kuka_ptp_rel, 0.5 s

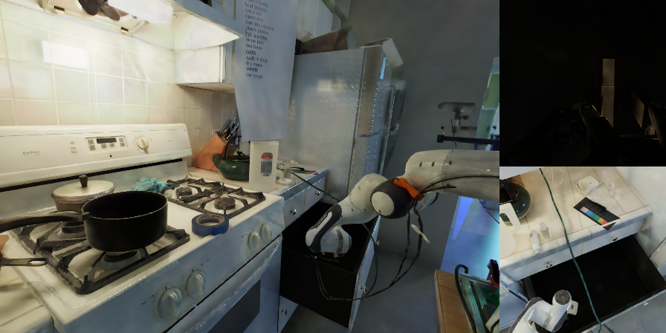R joints -30 96 -8 -55 26 143 26, 507 -353 -450, -2 15 -99, 98 22 1, 40. Camera 262 658 328, 54 -81 -21, -83 -56 5

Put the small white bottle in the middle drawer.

PTP_REL {A1 0.05, A2 -0.04, A3 -0.12, A4 -0.17, A5 0.27, A6 0.08, A7 -0.19}
GRIP(39.9)
